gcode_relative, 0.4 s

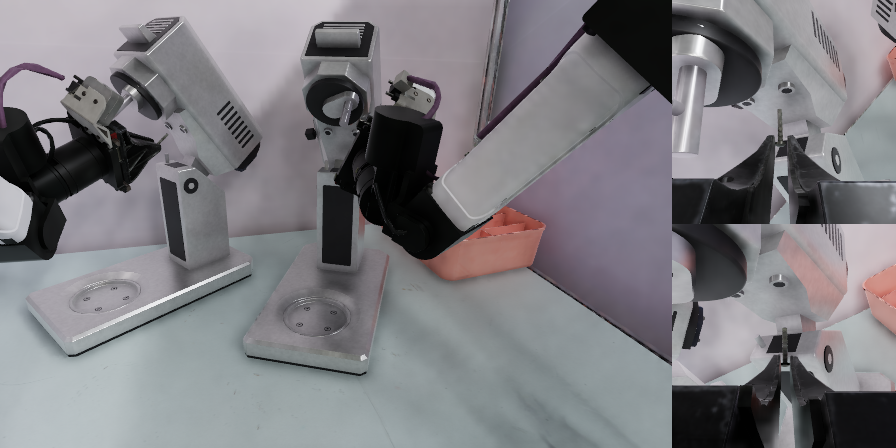R 481 -143 241, 97 -22 14, -15 -91 -40, 7. L 572 153 260, 64 -70 31, -56 -70 -43, 7. Camera -114 55 399, 89 -25 -38, -27 -96 2

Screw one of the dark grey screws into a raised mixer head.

T1 G91 G1 X6.8 Y-1.4 Z6.3 A0.0 B0.0 C0.0 S0.0
T2 G91 G1 X5.4 Y-3.4 Z5.6 A-0.3 B-0.2 C0.4 S0.0
